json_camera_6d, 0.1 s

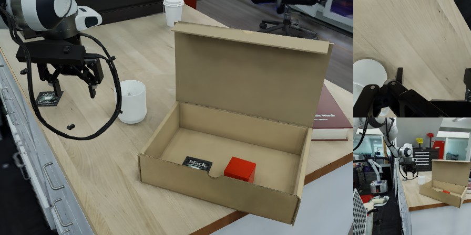R -244 -55 932, 2 77 63, -99 -6 12, 83. Camera 590, 0 -81 -58
{"arm": {"position": [-0.244, -0.055, 0.932], "rotation": [-0.131, 0.630, -0.766, -0.991, -0.065, 0.116], "gripper": 0.083}}

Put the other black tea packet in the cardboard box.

{"arm": {"position": [-0.270, -0.063, 0.968], "rotation": [-0.106, 0.605, -0.789, -0.994, -0.056, 0.090], "gripper": 0.083}}
